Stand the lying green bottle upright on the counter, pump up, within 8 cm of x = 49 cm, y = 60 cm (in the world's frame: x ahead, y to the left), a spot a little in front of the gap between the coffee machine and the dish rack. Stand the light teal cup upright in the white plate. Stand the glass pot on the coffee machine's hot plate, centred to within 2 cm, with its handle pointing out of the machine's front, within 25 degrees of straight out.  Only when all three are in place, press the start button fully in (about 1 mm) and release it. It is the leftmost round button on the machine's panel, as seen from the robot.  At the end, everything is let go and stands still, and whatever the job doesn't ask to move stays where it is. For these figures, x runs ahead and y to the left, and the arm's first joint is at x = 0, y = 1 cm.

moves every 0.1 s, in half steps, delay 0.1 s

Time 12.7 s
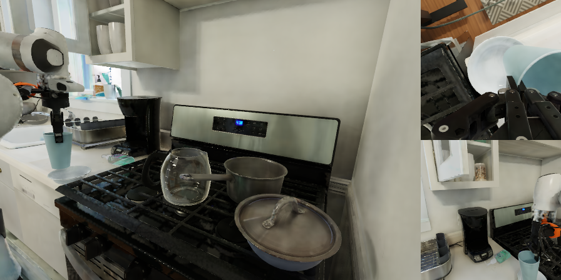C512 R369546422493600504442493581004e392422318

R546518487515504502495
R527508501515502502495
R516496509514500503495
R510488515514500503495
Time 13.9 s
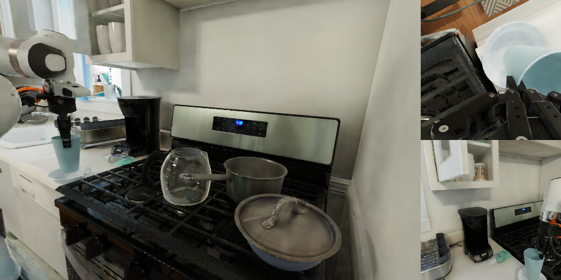C512 R377548419493599511444487582004e392423311

R496502500
R496504503
R498502503
R498502503
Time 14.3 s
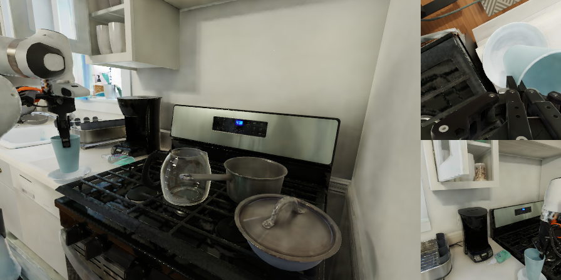C512 R377548419493599511444487582004e392423310

R498502503
R498502503
R498502503
R498502503
R498502503
R498502503
R498502503
R498500503
R498498503
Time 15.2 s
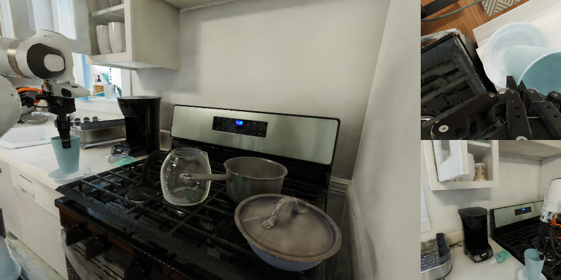C512 R377549419493599511444487582004e392423310

R498498503
hold
hold
hold
